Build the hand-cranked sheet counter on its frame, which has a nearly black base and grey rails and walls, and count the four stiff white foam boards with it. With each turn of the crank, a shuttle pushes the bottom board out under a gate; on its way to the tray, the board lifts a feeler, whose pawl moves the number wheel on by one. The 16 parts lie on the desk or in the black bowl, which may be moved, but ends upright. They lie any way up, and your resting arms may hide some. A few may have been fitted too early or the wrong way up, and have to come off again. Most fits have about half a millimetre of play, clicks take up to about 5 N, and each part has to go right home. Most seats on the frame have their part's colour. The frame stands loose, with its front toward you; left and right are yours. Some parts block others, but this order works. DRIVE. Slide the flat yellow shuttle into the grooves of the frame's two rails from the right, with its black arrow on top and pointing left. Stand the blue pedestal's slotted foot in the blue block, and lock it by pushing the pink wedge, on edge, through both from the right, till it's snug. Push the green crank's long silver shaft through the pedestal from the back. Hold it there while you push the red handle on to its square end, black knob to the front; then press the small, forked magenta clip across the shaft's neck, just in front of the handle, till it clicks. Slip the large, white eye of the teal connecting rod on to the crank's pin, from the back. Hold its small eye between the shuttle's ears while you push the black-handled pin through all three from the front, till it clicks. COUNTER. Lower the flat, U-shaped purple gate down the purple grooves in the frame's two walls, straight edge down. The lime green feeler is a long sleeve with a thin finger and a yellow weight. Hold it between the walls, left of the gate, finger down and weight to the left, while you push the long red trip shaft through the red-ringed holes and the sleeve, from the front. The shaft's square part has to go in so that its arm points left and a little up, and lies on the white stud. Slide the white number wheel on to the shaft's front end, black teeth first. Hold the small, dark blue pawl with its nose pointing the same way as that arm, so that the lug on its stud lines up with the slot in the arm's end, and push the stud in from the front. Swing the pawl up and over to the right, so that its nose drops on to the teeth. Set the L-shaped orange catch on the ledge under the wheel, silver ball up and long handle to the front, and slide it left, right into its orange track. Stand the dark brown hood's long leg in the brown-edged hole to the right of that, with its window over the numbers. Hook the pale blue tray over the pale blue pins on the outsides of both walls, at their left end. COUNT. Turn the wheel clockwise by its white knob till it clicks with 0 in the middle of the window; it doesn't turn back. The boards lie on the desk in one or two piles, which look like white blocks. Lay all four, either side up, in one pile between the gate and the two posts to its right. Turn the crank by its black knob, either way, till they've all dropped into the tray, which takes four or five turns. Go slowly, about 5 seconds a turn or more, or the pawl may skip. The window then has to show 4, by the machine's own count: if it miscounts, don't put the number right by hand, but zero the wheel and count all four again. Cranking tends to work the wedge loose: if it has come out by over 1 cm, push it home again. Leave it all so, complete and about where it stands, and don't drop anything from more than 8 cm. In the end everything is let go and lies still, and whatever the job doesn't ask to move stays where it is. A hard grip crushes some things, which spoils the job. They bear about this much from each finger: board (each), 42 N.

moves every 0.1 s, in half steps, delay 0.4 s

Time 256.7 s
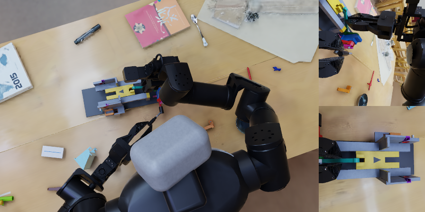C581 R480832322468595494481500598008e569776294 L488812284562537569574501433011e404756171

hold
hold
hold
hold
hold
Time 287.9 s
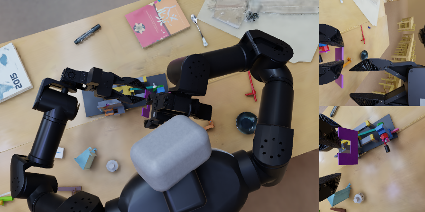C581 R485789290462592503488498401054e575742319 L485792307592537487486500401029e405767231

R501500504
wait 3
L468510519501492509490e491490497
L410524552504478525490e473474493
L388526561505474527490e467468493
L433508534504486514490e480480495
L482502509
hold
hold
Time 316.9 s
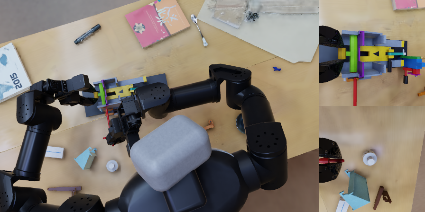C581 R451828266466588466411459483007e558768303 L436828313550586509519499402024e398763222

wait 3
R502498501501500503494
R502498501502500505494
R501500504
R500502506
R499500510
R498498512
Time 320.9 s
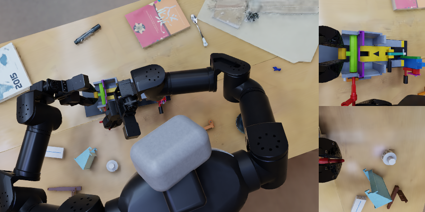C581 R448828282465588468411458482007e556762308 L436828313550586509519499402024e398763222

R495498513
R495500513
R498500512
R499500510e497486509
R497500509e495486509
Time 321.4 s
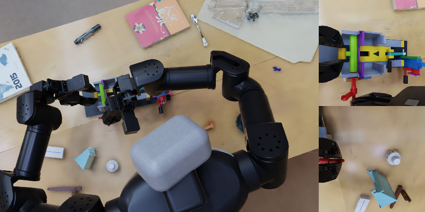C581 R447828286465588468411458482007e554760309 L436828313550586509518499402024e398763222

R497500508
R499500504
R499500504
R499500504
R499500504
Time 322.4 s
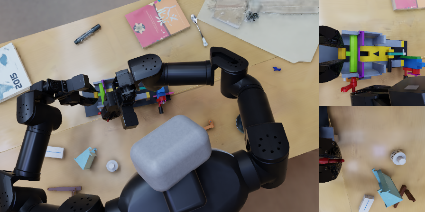C581 R446828290465588468411458482008e553758310 L436828313550586509519499402024e398763222

R499500510
R498500512
R497500514
R498500512
R499500510
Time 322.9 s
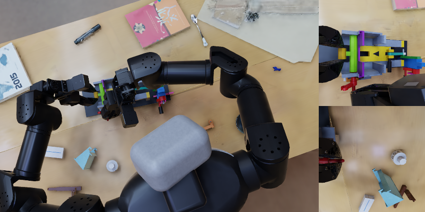C581 R446828290465588467411458482008e552758310 L436828313550586509519499402024e398763222

R498500506e498490506
R499500504e498490506
hold
hold
hold
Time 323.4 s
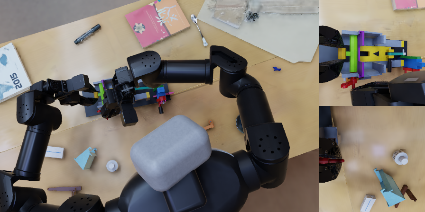C581 R446828292465588467411458482007e552757311 L436828313550586509519499402024e398763222

L500500500500500500524
L500500500500500500524
L498496499500500500521
R499500502 L496492499500500500509
L494488500
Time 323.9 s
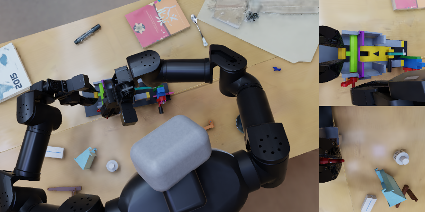C581 R446828292465588468411458482007e552756311 L436828313550586509519499402025e398763222

L492490499
L494490500
R499500502 L496492501
L496492501
L494490500
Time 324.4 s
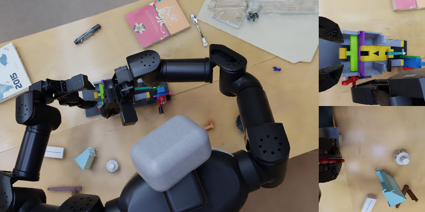C581 R446828292465588468411458482008e552756311 L436827312550586508518499402046e398763221

R499500502 L494488500
L494488500
L494490500
R499498502 L493490502
R499498504 L496492501
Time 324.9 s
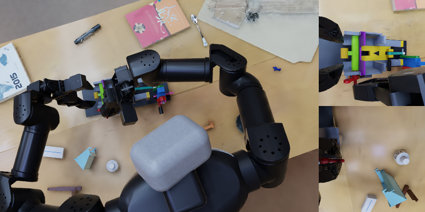C581 R446828293465588467411458482008e552756311 L435826312550586508518499402046e397762221

R499500504 L497496501
R498500506
R498500506e498490506
R499498504e500490506
hold
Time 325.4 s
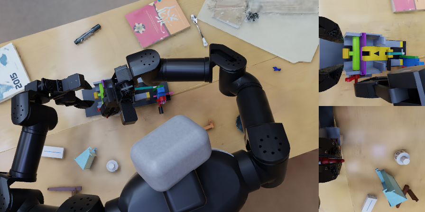C581 R446828293465588467411458482008e551756312 L434824312550586508518499402046e397761221

hold
hold
R499500502500500500526
R500500500500500500526
R506490502500500500521
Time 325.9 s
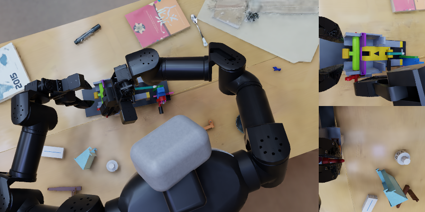C581 R446828293465588467411458482007e551754312 L434824312550586509518499402046e397761221

R509482503500500500509
R509478510
R510478508
R507488504
R504496501
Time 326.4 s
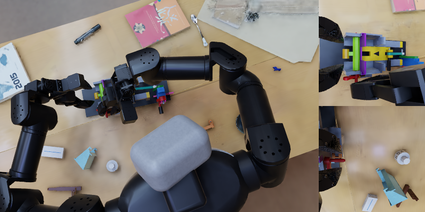C581 R446827294465588468411458482031e551754313 L434824312550586509518499402046e397761221

hold
hold
hold
hold
L503496497e502502494
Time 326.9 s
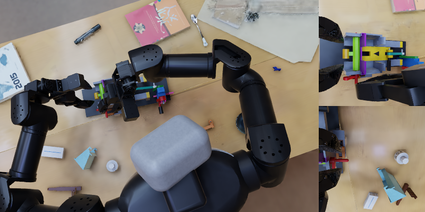C581 R447823295465588468411458482032e553753314 L434824312550586509518499402046e397761220

L508488488504502495500e505510480
L516480478509502492500e509518461
L514474465511502491500e513524443
L507466454513502492500e515524431
L496464450512500496500e517520426
L487466447511500499500e516514427
L483470450510500501500e515508431
L483478458508498503500e513504443
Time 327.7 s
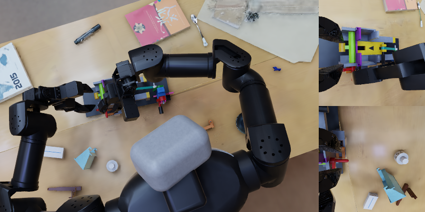C581 R448823295465588468411458482032e554753314 L436819307555583513517504402046e398764212

L488488473e509502463
L496496488e504500482
hold
hold
hold
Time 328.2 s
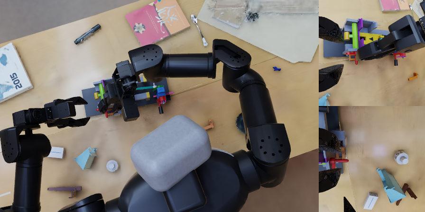C581 R448823295465588468411458482032e554753314 L432811295554582519517512402046e401767197

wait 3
L506502496e504504493
L515508480501502498500e516510478
L525514458e531518458
L530518436499500496500e547522438
L530520417498498495500e559518421
L522522404496494499500e567510409
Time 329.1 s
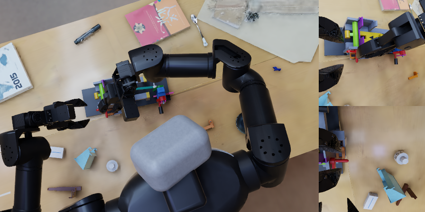C581 R448823295465588468411458482032e554753314 L433811293554582520517512402046e403767194

L515520393493494502500e572498402
L507518388490492505500e571486404
L499514392489490509500e567476411
L496510401489492509500e558470423
L495506422489494507500e545472442
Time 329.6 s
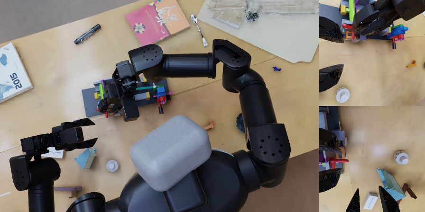C581 R448823295465588468411458482032e554753314 L439816274555581519518511402046e416771177

L494502449492496506500e527480465
L498500480e512492485
L499500496
hold
hold
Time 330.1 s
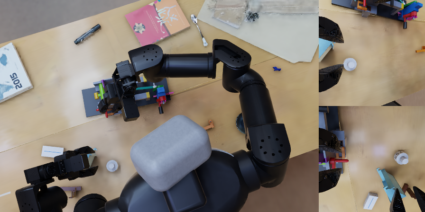C581 R448823295465588468411458482032e554753314 L439818251549586515523503403046e430766158

hold
L510518489e511496491
L527550469496500499500e526490479
L537556460492500497500e527488477
L526530475494500498500e515492488
L511508493
L502500501
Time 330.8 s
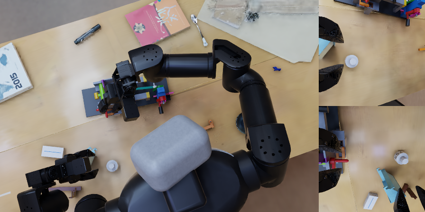C581 R448823295465588468411458482032e554753314 L440821248548587514524503403046e432764156

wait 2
L504512501500500500491
L509524503501500498491
L514528503501500498492e479488499
L512528502e475486500
L512528496
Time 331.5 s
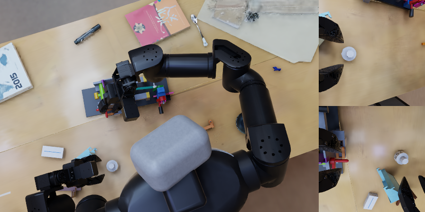C581 R448823295465588468411458482032e554753314 L444826244548587512523500403046e435763153

L513530498498498499500
L512528502
L511526504
L508516503
L508512503
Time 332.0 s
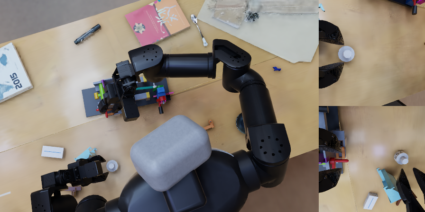C581 R448823295465588468411458482032e554753314 L446833245549586512524500403037e433761153

L505514504
L505514504
L505512504
L505512504
L507512504
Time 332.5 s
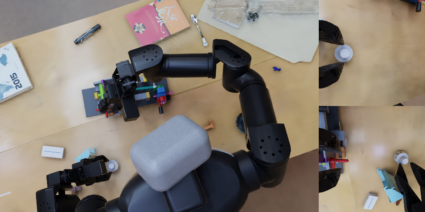C581 R448823295465588468411458482032e554753314 L449839245549587512525500403037e433763154

L505508504
L501502503500500500462
L499500502500500500462
L499500502500500500473
L499500502500500500480
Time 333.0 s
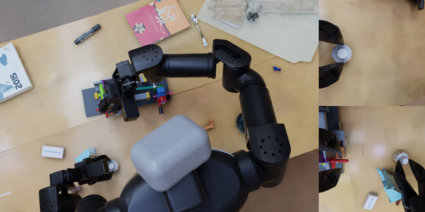C581 R448823295465588468411458482032e554753314 L450842245549586512525500403037e434764155

L499500502500500500480
L500500500500500500480
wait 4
R523480514494502500500e521494505
R565438537481504500500e562482515
R572424550482506502500e573478516
R534456537495504502500e539486509
R504486506
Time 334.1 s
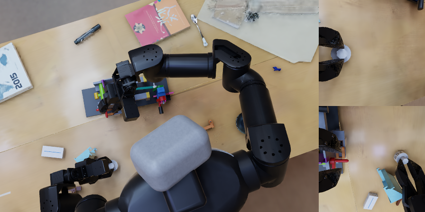C581 R448822295465588467411458482032e555752314 L450842246549586512525500403021e434764155

R497498497
hold
hold
hold
R510500531498508499500e513500500
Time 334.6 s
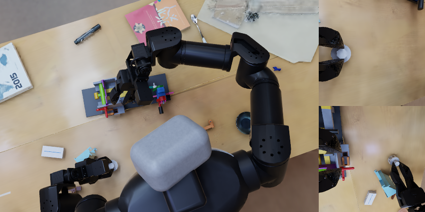C581 R459813302464584460411456488032e565750316 L450842246549586512525500403021e434764155

R550504608491530495500e540498499
R610510696482554492500e575496496
R666508743479570493500e594490490
R700500738480574497500e598486485
R693490691485564501500e584486484
R637492619492544499500e555490487
R557496545497518501500e523496493
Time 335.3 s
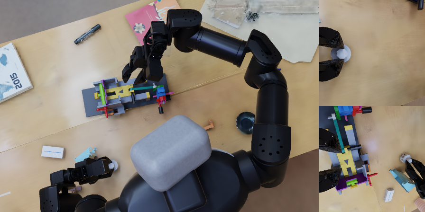C581 R474813328457582462410459515032e573749316 L450842246549586512525500403021e434764155

R509500505
hold
hold
hold
hold
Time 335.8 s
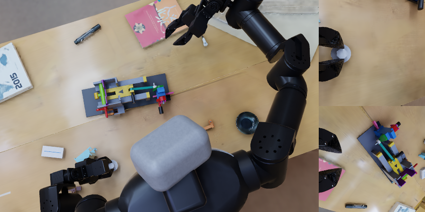C581 R506811361444579474423462551032e588746313 L450842246549586512525500403021e434764155

L505498504501502503490e502502501
L516488516505510510490e508506503
L531472532512518519490e513512506
L541456548518520521490e516516508
L542444550520518522490e516516508
L532444549521514520490e514514507
L524458534516508510490e511508506
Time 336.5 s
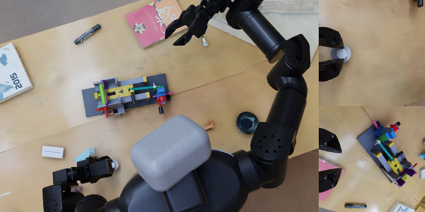C581 R506811361444579474423462551032e589746313 L452841247543589512520504402021e435765155

L512480515506502502490e503504503
L503494503
hold
hold
hold
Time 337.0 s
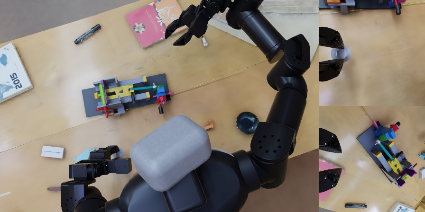C581 R506811361444579474423462551032e589746313 L458830257531593521507520402021e438768157

L496502505501500503490e496500501
L489510509504502508490e489498502
L480522516507504515490e480496504
L469530521509506524490e470494507
L464534526513508530490e461492510
L462532531518512534490e454488510
L459528533521516537490e449486512
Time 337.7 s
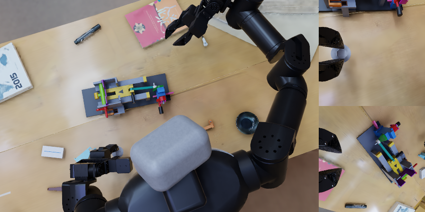C581 R506811361444579474423462551032e589746313 L457831259527594523505522403021e436768157

L462520538524522540490e446482515
L468512538526526541490e445482517
L481500538529532539490e447478520
L495492534531536540490e447476520
L509484529530540536490e449474519
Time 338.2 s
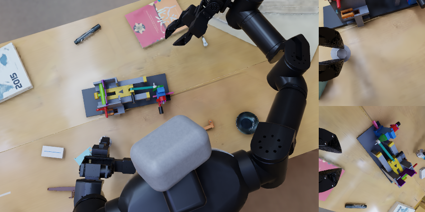C581 R506811361444579474423462551032e589746313 L445838268499592539487538409021e426765160

L527482520528542531490e454472518
L532478513527540526490e458474517
L539482503522538522490e465476516
L537486496515534518490e472478514
L532490494511526510490e480482510
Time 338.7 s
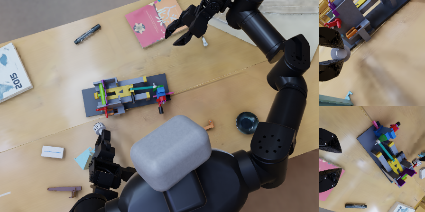C581 R506811361444579474423462551032e589746313 L442834279485573567445550433021e413759164

L518494496508514507490e487490506
L506500496503506503490e495496502
hold
hold
hold
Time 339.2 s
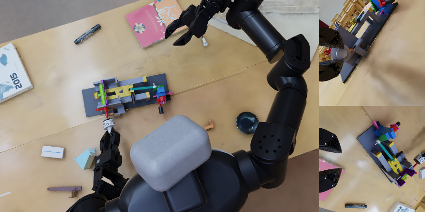C581 R506811361444579474423462551032e589746313 L451829280496558582422549462021e406754168

hold
L493500502508508507490e491496508
L488494504524524521490e473486523
L487496500526530524490e470484526
L494506494511516512490e483490513
L496502499
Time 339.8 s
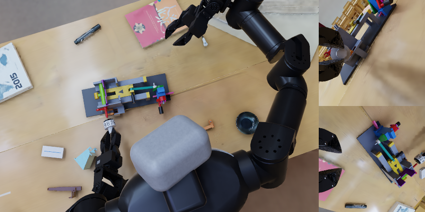C581 R506811361444579474423462551032e589746313 L451829280498556583420549465021e405753168

hold
hold
hold
hold
hold
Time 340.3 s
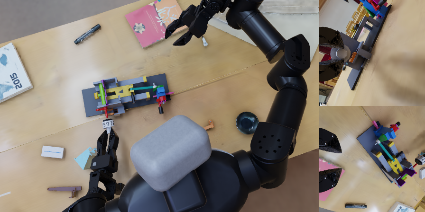C581 R506811361444579474423462551032e589746313 L449828280504545589411543483021e401751172

L499500502497500501490
L501500504
L501498509
L497500508
L497500508
L497502508
L499500508
L499500508
